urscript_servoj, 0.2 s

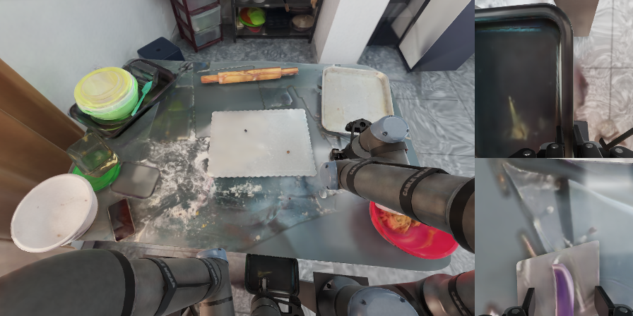R joints -80 -104 -133 -20 87 12, 486 -344 17, 21 -2 -98, -5 -100 1, 60. L joints -164 -104 -152 -12 100 16, 0 -45 -46, 17 0 -98, -98 0 -17, 12. Camera 70 4 773, 47 9 -88, 9 -99 -5
servoj([-1.3931, -1.8237, -2.3280, -0.3541, 1.5208, 0.2123]) # right
rq_move(79) # right
servoj([-2.8680, -1.8157, -2.6459, -0.2043, 1.7438, 0.2717]) # left
rq_move(221) # left

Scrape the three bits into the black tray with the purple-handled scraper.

servoj([-1.3931, -1.8201, -2.3270, -0.3580, 1.5208, 0.2122]) # right
rq_move(200) # right
rq_move(255) # left
